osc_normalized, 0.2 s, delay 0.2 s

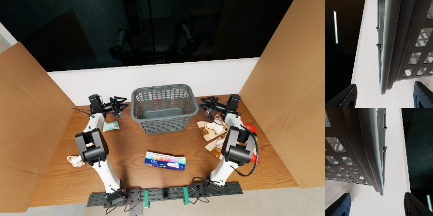R 459 -289 278, 57 82 -7, 5 5 100, 52. L 516 221 281, 38 -93 -5, -2 5 -100, 52. Camera -63 2 894, 63 -3 -77, -9 -100 -3

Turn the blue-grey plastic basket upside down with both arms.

[0.004, 0.079, 0.000, 0.005, -0.012, 0.057, 0.11, 0.001, -0.082, -0.001, -0.001, -0.006, -0.051, 0.10]
